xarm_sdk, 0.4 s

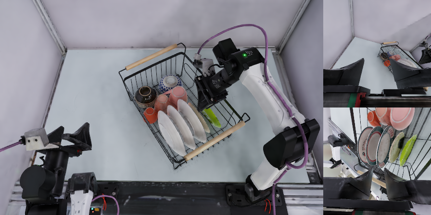R 257 -109 236, 3 53 -85, 54 -72 -43, 35. L 129 296 321, 100 1 6, -1 -95 32, 85. Camera -176 13 958, 51 3 -86, 2 -100 -2
right.set_servo_cartesian([257.4, -109.3, 235.6, -152.9, -17.7, 27.7])
right.set_gripper_position(353)
left.set_servo_cartesian([128.9, 296.4, 321.1, 79.8, -70.8, 100.3])
left.set_gripper_position(850)

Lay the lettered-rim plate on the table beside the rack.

right.set_servo_cartesian([252.7, -108.1, 239.1, -151.8, -17.7, 28.0])
right.set_gripper_position(344)
